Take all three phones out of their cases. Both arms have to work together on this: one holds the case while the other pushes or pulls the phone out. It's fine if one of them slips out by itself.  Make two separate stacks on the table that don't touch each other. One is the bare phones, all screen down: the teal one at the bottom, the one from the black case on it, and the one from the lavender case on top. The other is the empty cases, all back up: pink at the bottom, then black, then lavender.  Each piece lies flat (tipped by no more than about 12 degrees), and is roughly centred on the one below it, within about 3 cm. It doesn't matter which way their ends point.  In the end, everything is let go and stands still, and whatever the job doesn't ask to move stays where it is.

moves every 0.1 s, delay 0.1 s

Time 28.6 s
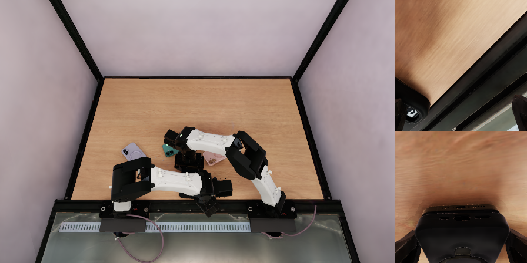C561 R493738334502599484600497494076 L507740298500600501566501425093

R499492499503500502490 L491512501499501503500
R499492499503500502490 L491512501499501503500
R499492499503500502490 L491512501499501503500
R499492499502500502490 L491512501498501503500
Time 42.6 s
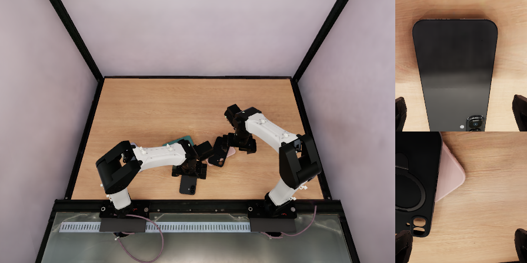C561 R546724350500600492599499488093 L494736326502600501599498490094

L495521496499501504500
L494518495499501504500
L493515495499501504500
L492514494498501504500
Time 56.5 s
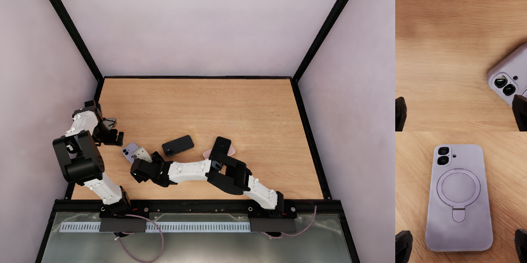C561 R440734341450567554572498569093 L402729360499600502600501499094

R496513501 L503510493497501499500
R497515501 L503509493497501499500
R499517500 L503509492496501499500
R500516500 L503507493497501499500
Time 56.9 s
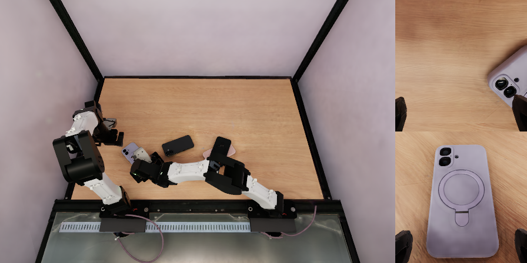C561 R438735341448566555572499569093 L402730359499600502600501499094

R500516500 L502505496
R499517500 L501502498
R500516500 L501501500
R500514500 L500500501
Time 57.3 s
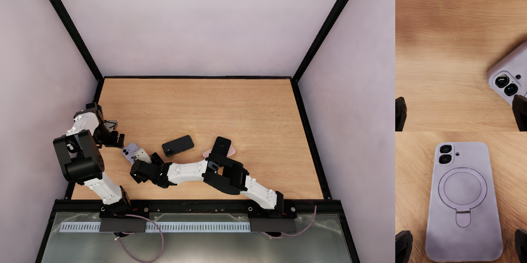C561 R438738341448566554572499569093 L402731358500600499600500499094

R500509500
R499506500
R500506500
R500506500
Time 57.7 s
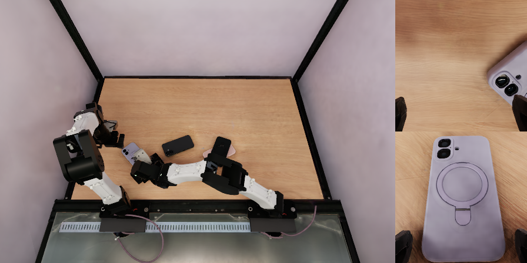C561 R438738341448566554572499569093 L402731358500600499600500498094

R500506500
R501506500
R502506500
R502504500
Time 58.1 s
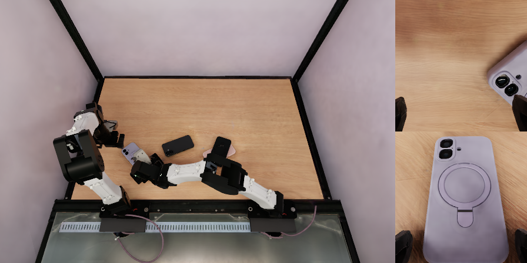C561 R437739341448566554571499570093 L402731358500600499600500498094

R502502500
R502502500
R502502500
R502502500
R502502500
R502502500
R502502500
R502502499
R502502499
hold
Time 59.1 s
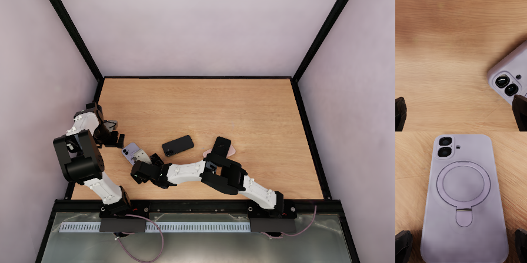C561 R438740341448566554571499570093 L402731358500600499600500498094

hold
hold
hold
R500499500500500500460 L501502498
R500499500500500500460 L503504497
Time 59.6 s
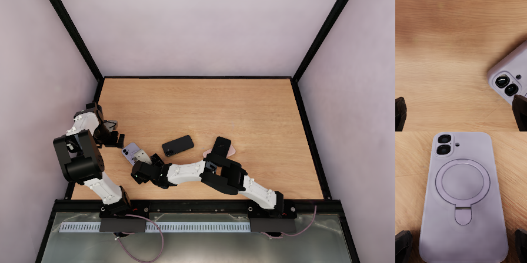C561 R438740341448566554571499570081 L402731358500600499600500498094

R500499500500500500460 L506510493
R500499500500500500460 L509516488
R500499500500500500460 L508515488
R500499500500500500460 L507510493
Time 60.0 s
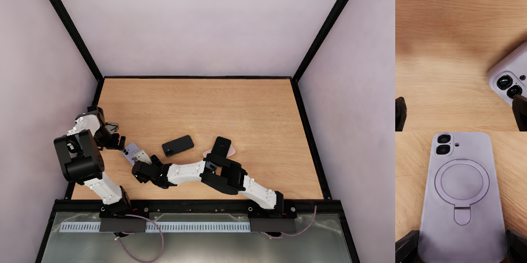C561 R438740341448566554572499570077 L403735355500600498600500498094

L504504500
L502503502503499501500
R499499500 L502503502503499501500
R500499500 L502505501
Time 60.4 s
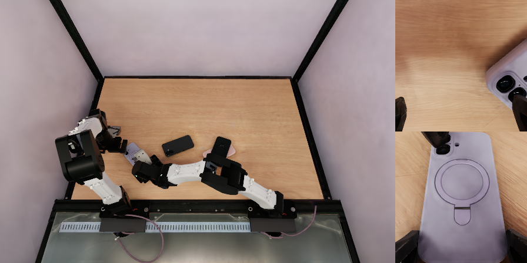C561 R438740341448566554572499570077 L404738354500600498600500497094

L502506499
L502507499
L502507498
L502507498499498501500
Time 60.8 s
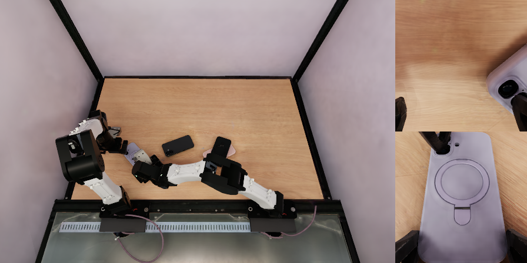C561 R438740341448566554572499570077 L404740354500600499600500497094

R498496500499500499490 L501507496
R497491501498501499490 L501508495
R496486502496501498490 L501508495498499501500
R495482502495501497490 L501508495497499501500
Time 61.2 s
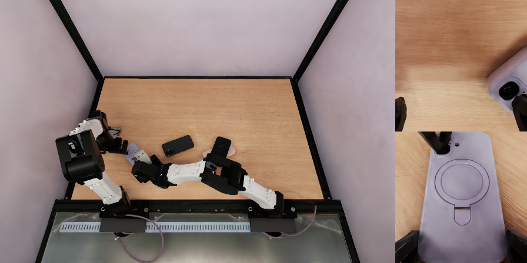C561 R438740341449567554571498570077 L404740354500600499600500497094

R495482502495501498490 L501508495497499501500
R494482502494501498490 L501508495498499501500
R493482502494501498490 L501508495497499501500
R493482502495502498490 L501508495497499501500
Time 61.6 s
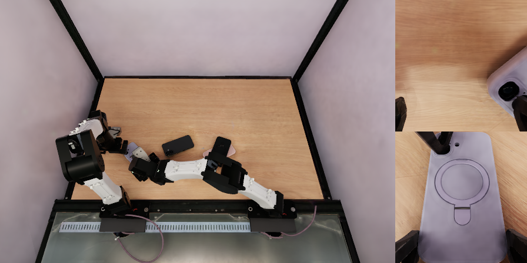C561 R438737341453572550571497571077 L404740354500600499600500497094

R494485501495502499490 L501508495497499501500
R496491500496502499490 L500508495498499501500
R497497501497502500490 L500508495498499501500
R498501500497501500490 L500508495497499501500
